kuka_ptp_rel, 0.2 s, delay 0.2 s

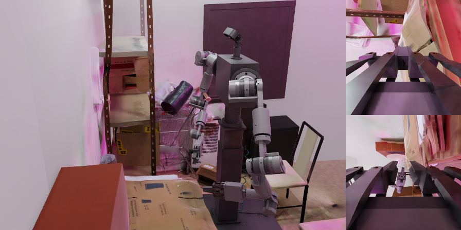R joints 104 -86 -147 -58 9 -32 101, 194 68 121, 33 94 -4, -5 -2 -100, 25. L joints 93 54 19 -69 95 97 -60, 187 390 117, 82 -54 -19, -15 11 -98, 0. Camera 514 1774 1060, -10 -93 -34, -99 11 0

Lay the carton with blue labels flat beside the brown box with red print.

R: GRIP(25.6)
L: PTP_REL {A1 4.23, A2 7.99, A3 -4.92, A4 9.56, A5 -2.64, A6 2.40, A7 -3.56}
